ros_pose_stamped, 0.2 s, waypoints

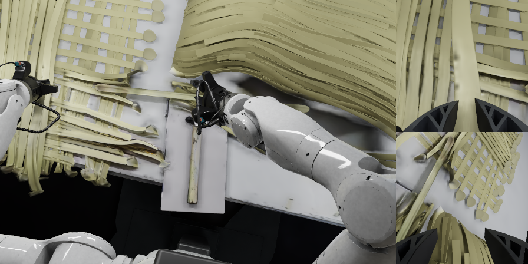R 461 79 288, 37 62 -69, 60 41 69, 45. L 421 539 161, 47 10 -88, 20 -98 0, 24. Camera 157 13 1246, 20 4 -98, 21 -98 0
right_pose: {position: {x: 0.4608, y: 0.0794, z: 0.2879}, orientation: {x: 0.376, y: 0.839, z: 0.391, w: 0.045}}
right_gripper: {position: 0.0446}
left_pose: {position: {x: 0.4210, y: 0.5393, z: 0.1615}, orientation: {x: -0.964, y: -0.099, z: -0.245, w: 0.025}}
left_gripper: {position: 0.0242}

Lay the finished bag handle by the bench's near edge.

right_pose: {position: {x: 0.4655, y: 0.0553, z: 0.2976}, orientation: {x: 0.299, y: 0.883, z: 0.354, w: 0.070}}
right_gripper: {position: 0.0463}
left_pose: {position: {x: 0.4210, y: 0.5392, z: 0.1614}, orientation: {x: -0.964, y: -0.099, z: -0.245, w: 0.025}}
left_gripper: {position: 0.0000}
